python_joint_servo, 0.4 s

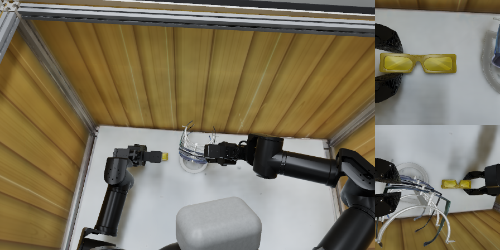R joints -87 -46 100 -118 -47 44 14, 459 -30 173, 30 47 -83, 95 -3 32, 14. L joints -11 21 -10 -91 -61 7 -72, 504 249 21, 35 -16 -92, -93 4 -36, 34. Camera 41 60 1270, 45 -1 -89, 2 -100 1
right.servo_j([-1.525, -0.803, 1.752, -2.061, -0.816, 0.765, 0.246])
right.gripper.move(0.014)
left.servo_j([-0.200, 0.367, -0.172, -1.594, -1.071, 0.121, -1.265])
left.gripper.move(0.034)

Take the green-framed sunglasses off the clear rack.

right.servo_j([-1.519, -0.794, 1.757, -2.059, -0.811, 0.764, 0.233])
right.gripper.move(0.000)
left.servo_j([-0.208, 0.365, -0.175, -1.584, -1.072, 0.120, -1.264])
left.gripper.move(0.049)
